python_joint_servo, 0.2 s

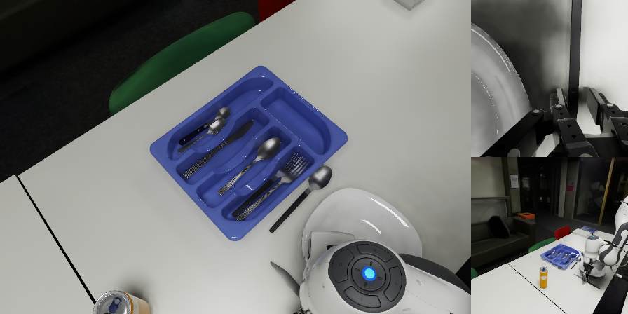R joints 2 18 12 -147 -13 164 27, 416 120 19, -2 -1 -100, 2 100 -1, 29. Camera 463 258 728, 34 -29 -89, -66 -76 0
arm.servo_j([0.038, 0.321, 0.206, -2.570, -0.220, 2.866, 0.469])
arm.gripper.move(0.029)

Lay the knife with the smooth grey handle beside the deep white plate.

arm.servo_j([0.046, 0.347, 0.202, -2.536, -0.236, 2.874, 0.473])
arm.gripper.move(0.030)
